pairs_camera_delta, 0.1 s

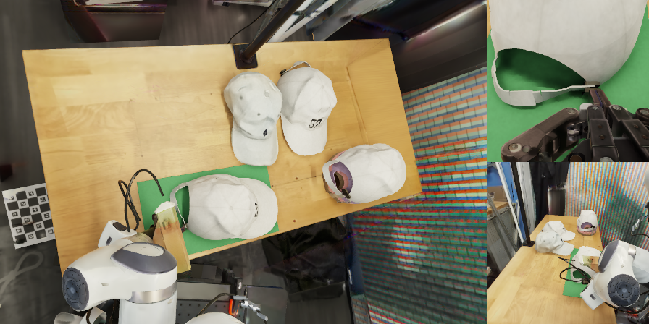R -166 178 842, 30 -7 95, 26 96 -1, 0. Camera 886, 38 -12 -92

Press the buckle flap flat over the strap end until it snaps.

position x=+0 y=+2 z=+0 rotation rx=+0.1 ry=-0.1 rz=+0.1 grip=+1
